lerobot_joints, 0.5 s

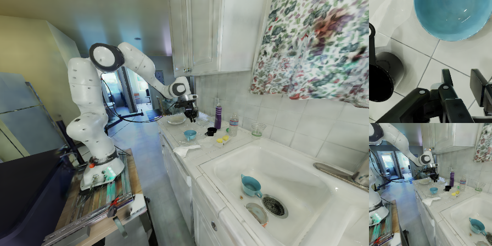R joints -13 13 12 -116 -20 136 -5, 625 -49 336, 14 -20 -97, -28 93 -24, 26. Camera 154 -693 656, 47 79 -39, 84 -54 -6
{"j1.pos": -12.5, "j2.pos": 12.9, "j3.pos": 11.7, "j4.pos": -115.9, "j5.pos": -19.8, "j6.pos": 135.7, "j7.pos": -4.8, "grip.pos": 29}

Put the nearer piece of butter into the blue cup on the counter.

{"j1.pos": -24.0, "j2.pos": 32.4, "j3.pos": 8.0, "j4.pos": -88.4, "j5.pos": -7.2, "j6.pos": 123.2, "j7.pos": -17.2, "grip.pos": 50}
